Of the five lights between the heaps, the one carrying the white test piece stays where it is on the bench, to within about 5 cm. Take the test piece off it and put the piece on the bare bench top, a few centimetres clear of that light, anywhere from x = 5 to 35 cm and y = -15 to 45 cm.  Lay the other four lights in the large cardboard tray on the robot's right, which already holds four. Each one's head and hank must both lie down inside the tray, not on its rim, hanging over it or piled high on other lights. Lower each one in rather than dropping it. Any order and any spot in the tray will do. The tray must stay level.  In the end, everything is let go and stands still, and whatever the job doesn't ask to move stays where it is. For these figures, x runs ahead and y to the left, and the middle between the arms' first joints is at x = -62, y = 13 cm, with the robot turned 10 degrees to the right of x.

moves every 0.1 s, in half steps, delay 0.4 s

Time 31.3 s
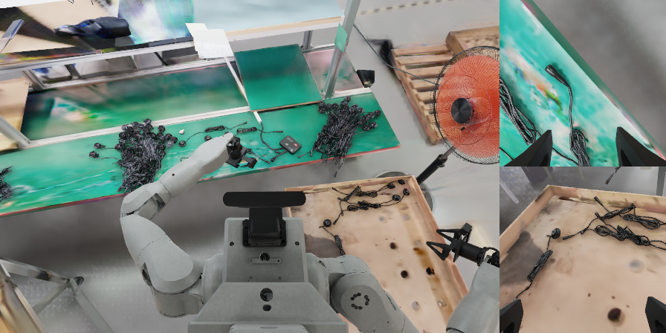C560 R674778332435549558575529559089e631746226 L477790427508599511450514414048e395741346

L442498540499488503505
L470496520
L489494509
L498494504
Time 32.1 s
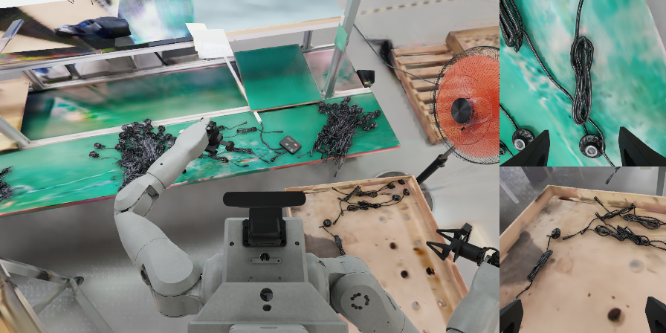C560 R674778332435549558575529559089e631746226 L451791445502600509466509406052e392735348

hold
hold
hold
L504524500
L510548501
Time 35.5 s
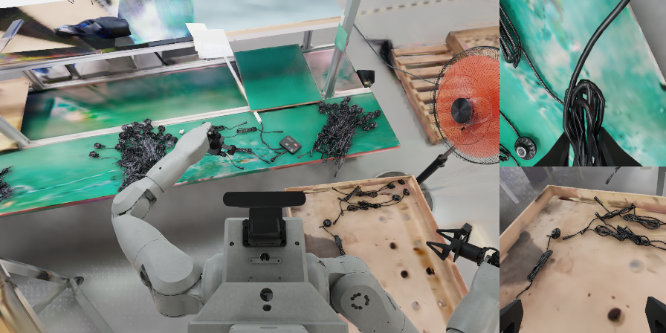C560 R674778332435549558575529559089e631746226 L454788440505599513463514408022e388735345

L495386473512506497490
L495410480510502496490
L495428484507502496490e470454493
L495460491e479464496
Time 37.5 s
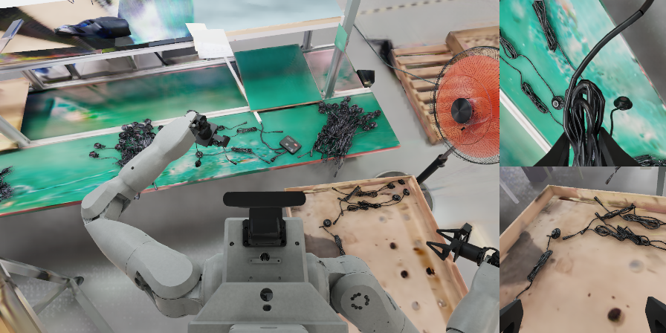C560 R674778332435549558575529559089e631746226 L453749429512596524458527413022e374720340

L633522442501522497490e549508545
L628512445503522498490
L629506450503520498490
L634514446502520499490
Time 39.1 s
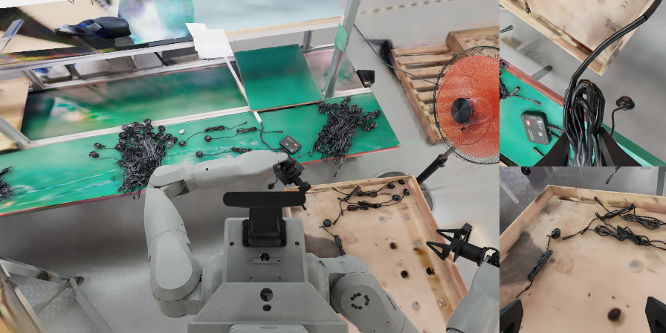C560 R674778332435549558575529559089e631746226 L543764390525595519423531444022e423730367

L612570446497538507490
L600578441497536507490
L589580439498530504490
L564586435498522504490
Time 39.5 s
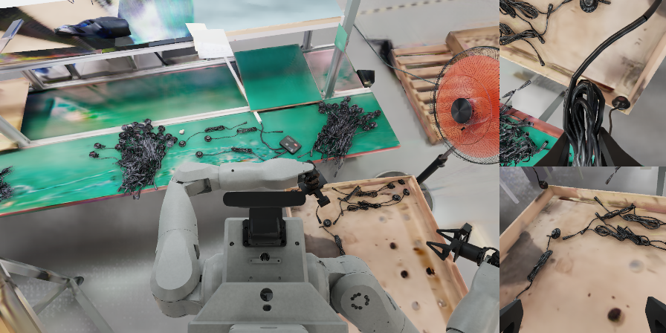C560 R674778332435549558575529559089e631746226 L565774381526596512412529463022e443733370

L544590431498514504490e547564455
L522592428498508501490e526576447
L508600425
L499598426
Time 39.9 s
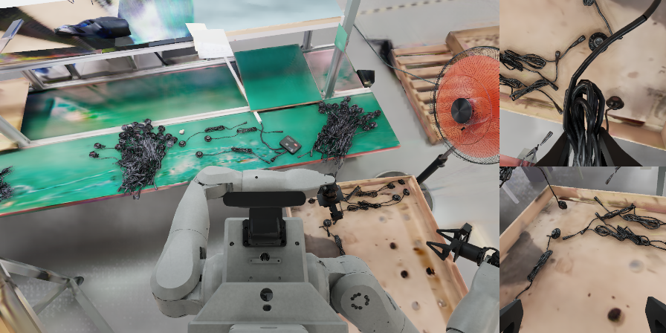C560 R674778332435549558575529559089e631746226 L583789370525597506405526483022e460738367

L499592433e506570440
L502588438e507576430
L503594428e507578423
L498602417495500503490
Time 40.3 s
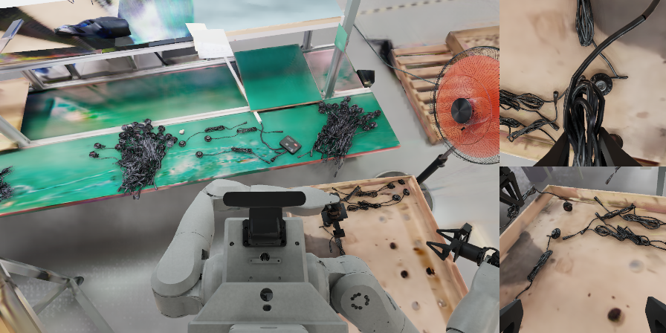C560 R674778332435549558575529559089e631746226 L588806357525597504404525488022e466750358

L499596418
L506578440e509558427
L507566458e508558420
L507562465e507550428
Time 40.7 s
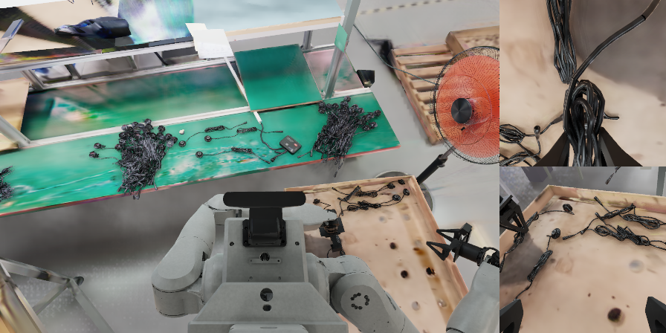C560 R674778332435549558575529559089e631746226 L587823347525597505404525487022e466762347

L501560460
L500532474497502502524
L503508493500502500524e505508485
L502502499500502500521e502508487
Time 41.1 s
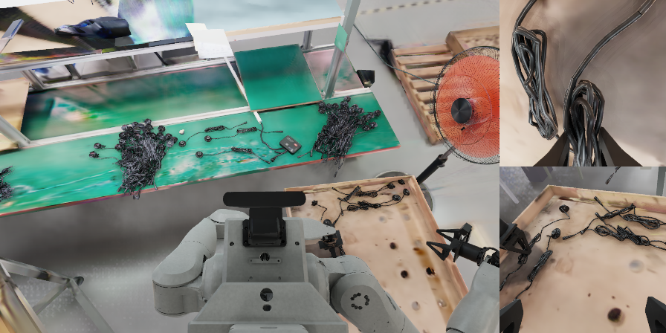C560 R674778332435549558575529559089e631746226 L588837339525597505404525487022e467771336

L499504494
L498506492
L499504494
hold
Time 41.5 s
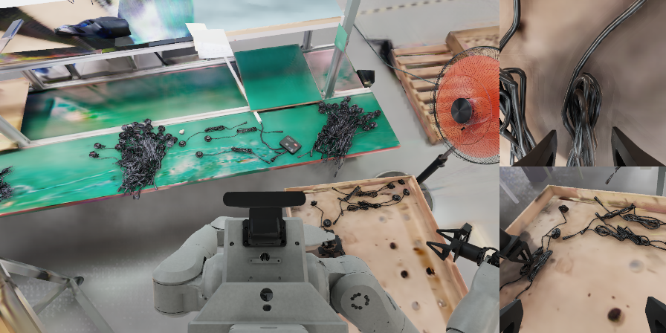C560 R674778332435549558575529559089e631746226 L588842335525597504404525488042e467775330

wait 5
L497470502
L493440504
L491400512501498497500e481496511
L484374528e478492518
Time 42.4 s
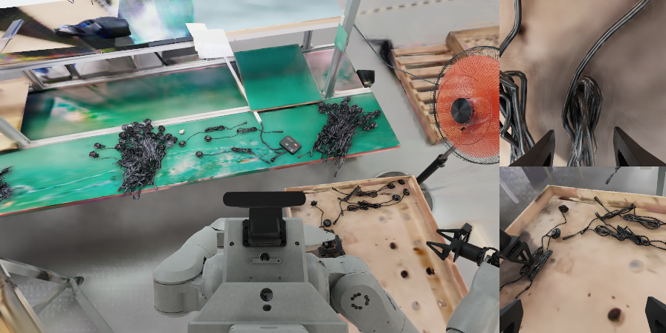C560 R674778332435549558575529559089e631746226 L588843334525597503404525488044e467775329

L464382545502488499500
L446398557500484500500
L427422580500478500500
L416438601501472502500
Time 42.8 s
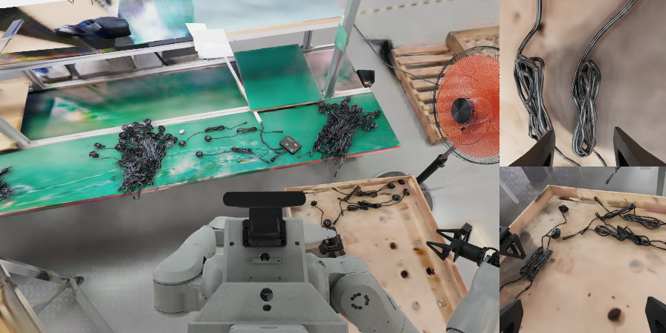C560 R674778332435549558575529559089e631746226 L587830335524597503404524487044e465774331

L410454602501470502500
L411458596498470501500e424464544
L410456595498470501500e425458546
L409450607502470503500
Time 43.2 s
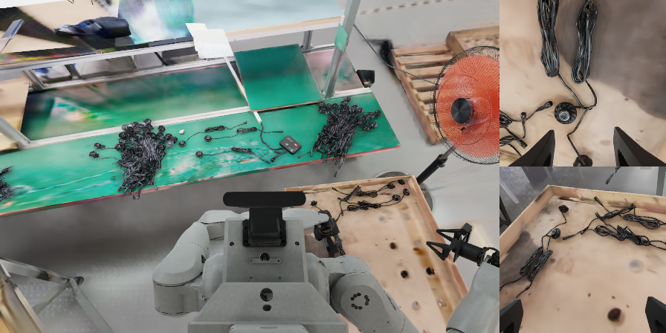C560 R674778332435549558575529559089e631746226 L576810347523597506406524476044e456771337

L411452611503468501500
L411462599499470503500
L410468598498470504500e434452533
L410472598498470501500e435446535
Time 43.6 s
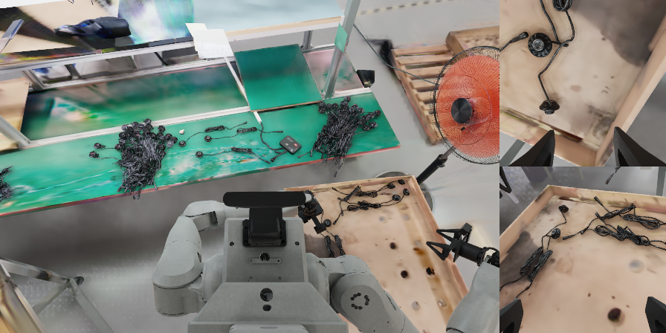C560 R674778332435549558575529559089e631746226 L559802367520598509413522456044e443765344

L407468613501468502500
L402472616499466503500
L406482607498468504500
L409488600497470502500e454456521
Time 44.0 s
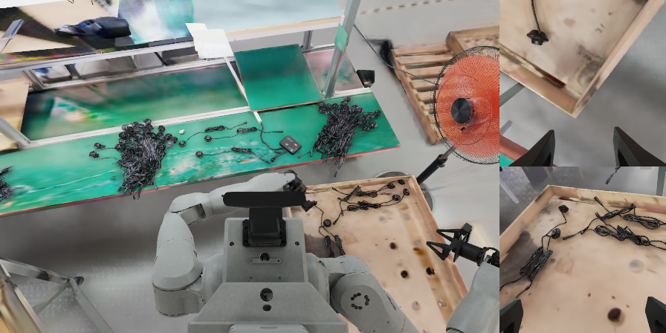C560 R674778332435549558575529559089e631746226 L543795385516598512424520439044e431759349

L408490603497470502500e458452523
L402486612498468504500
L404486615499466503505
L408494606497468502505
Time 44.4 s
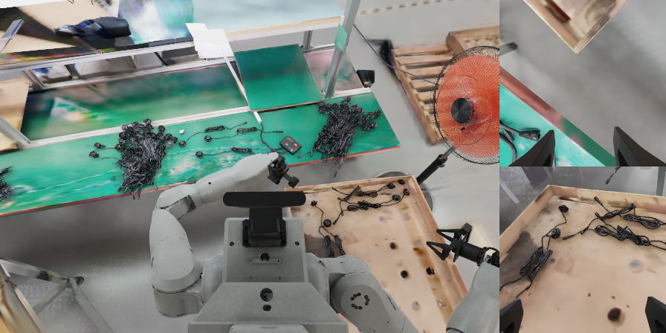C560 R674778332435549558575529559089e631746226 L525790407512598514438519423044e422752353

L410500602495470503505e487464522
L409502605495470503500e494460525
L411496604497470502500
L418494599498472501500
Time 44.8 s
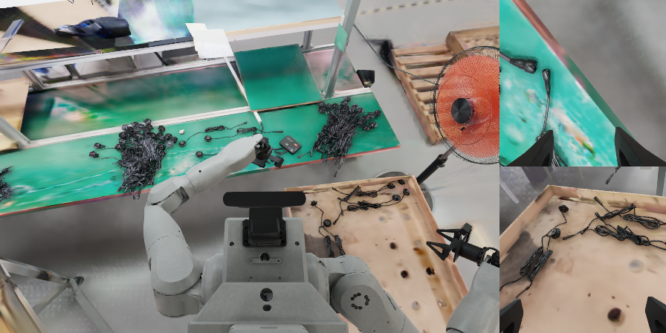C560 R674778332435549558575529559089e631746226 L506788428507599514456516412047e416745356

L443498572498480501500
L466500551500486500500
L493496523
L507494507e502488508
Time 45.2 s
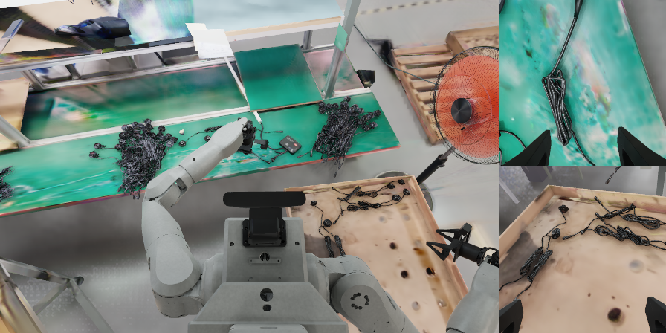C560 R674778332435549558575529559089e631746226 L487790448502599511475511404050e416739360

L508494502e499490505
L502494503
L502494503
L502494503
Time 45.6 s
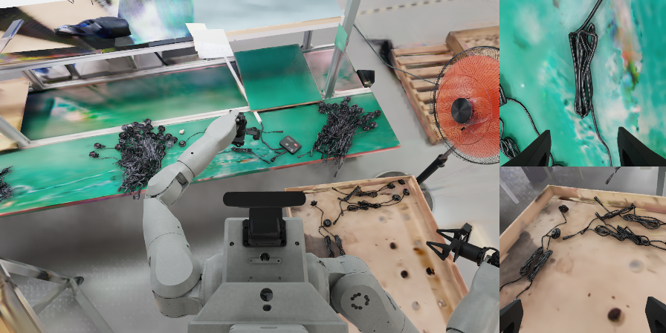C560 R674778332435549558575529559089e631746226 L480790456500599511484511402050e417737362

L501496502
hold
hold
hold
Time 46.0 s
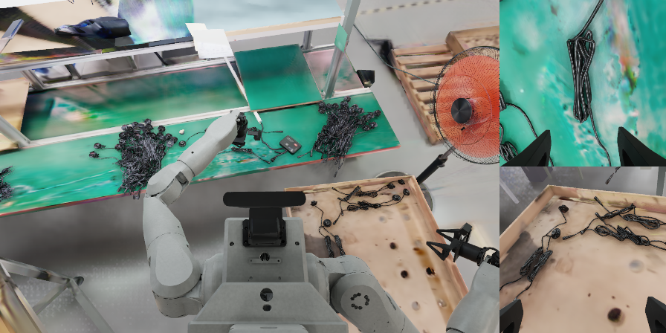C560 R674778332435549558575529559089e631746226 L481790456501599510483510402050e417736362

hold
L502524503
L501550506
L501578506497500499506
L505600501495502499506
L508596498
L507580496
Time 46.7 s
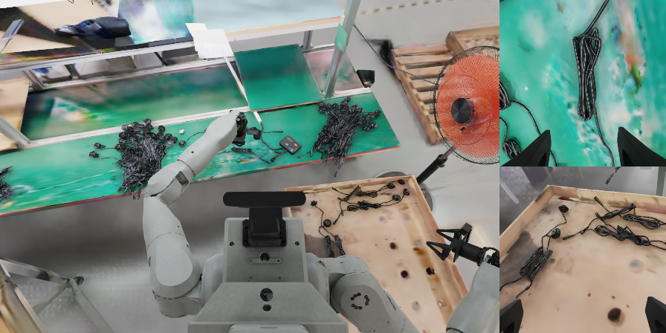C560 R674778332435549558575529559089e631746226 L480791458501599512484512402050e418736362

L508558498
L507542500
L506522499498500501460
L504512495498500501460
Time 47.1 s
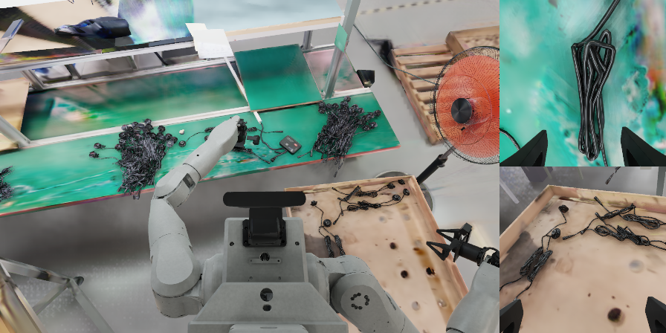C560 R674778332435549558575529559089e631746226 L480807460501599511484511402055e424741361

L504506495500502500460
L502504496500502500477
L501504497500500500477
L501504497498500501477
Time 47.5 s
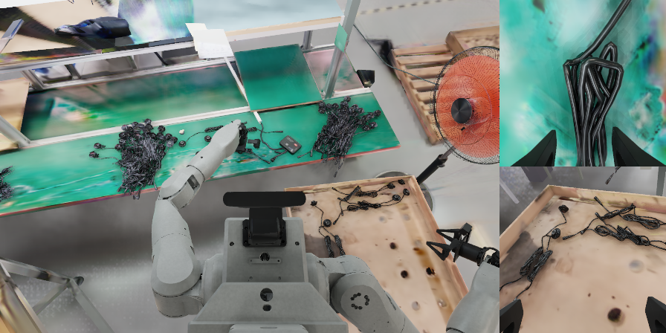C560 R674778332435549558575529559089e631746226 L481814460501599511484511402033e427743361

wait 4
L499472498
L497442499502500499490
L495400499503502498490
L486368504508502498490
L482352502512502497490
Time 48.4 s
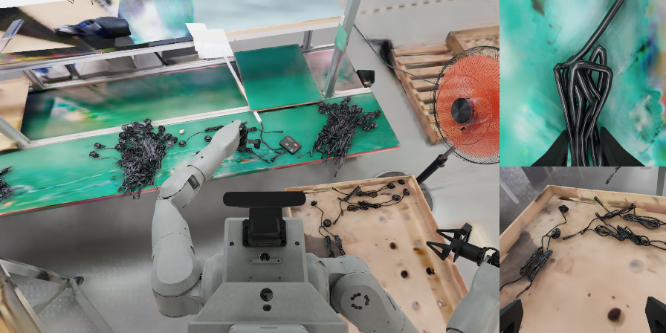C560 R674778332435549558575529559089e631746226 L481814460501599510483510402024e427743361

L486352492512504497490
L489362478512508497490
L493364474514512496490
L492368472515512498490
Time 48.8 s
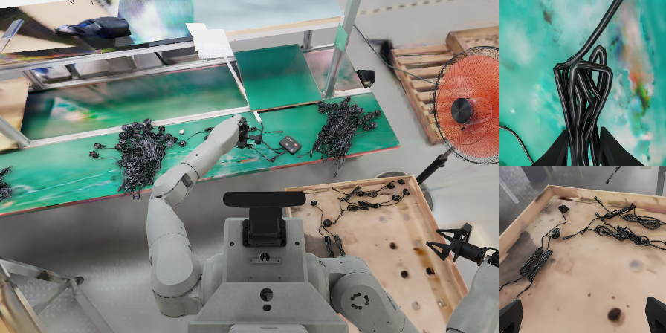C560 R674778332435549558575529559089e631746226 L482797457502599512481512402024e420739362

L492370475515510498490
L493396481512506497490e452446499
L492422486510504496490e461450501
L488456496506502499490
